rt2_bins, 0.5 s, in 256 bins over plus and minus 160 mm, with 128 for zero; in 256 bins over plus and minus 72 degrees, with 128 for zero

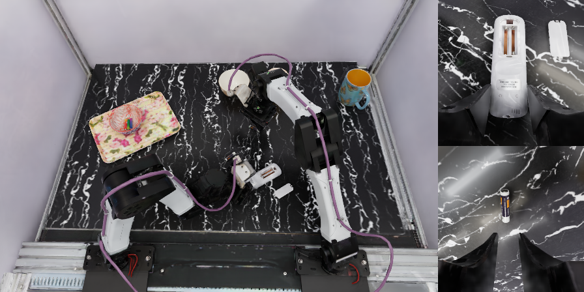R 449 -126 40, 13 18 -98, 84 -55 1, 27. L 239 -80 20, 49 -80 -35, -85 -53 0, 46. Camera -160 -26 952, 50 5 -87, 3 -100 -4

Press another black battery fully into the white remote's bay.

0 128 129 128 129 128 128 178 128 128 128 128 128 128 167
